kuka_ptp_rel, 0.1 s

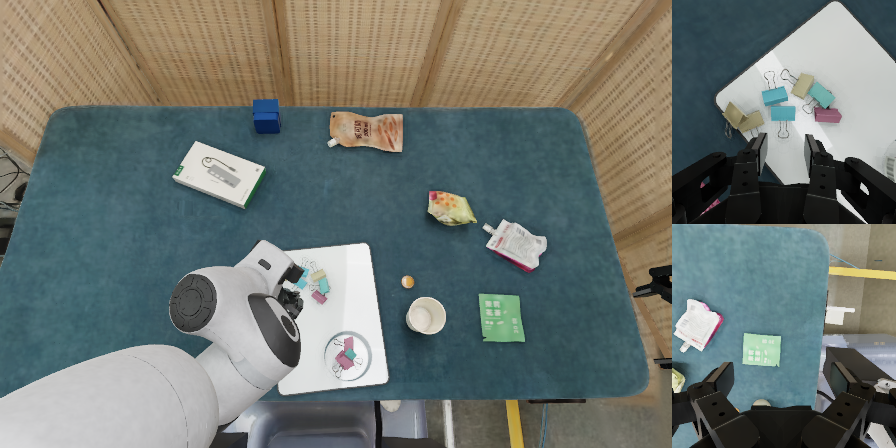R joints -27 -31 -10 -146 -5 115 7, 299 -485 302, 0 0 -100, -100 -8 0, 85. L joints -33 3 -4 -157 -77 178 29, 377 62 78, 25 -23 -94, -57 -82 6, 34. Camera 218 -25 869, 36 -1 -93, 3 -100 2

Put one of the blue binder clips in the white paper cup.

L: PTP_REL {A1 -0.11, A2 1.58, A3 -0.36, A4 1.33, A5 -4.88, A6 0.64, A7 4.12}
L: GRIP(25.4)
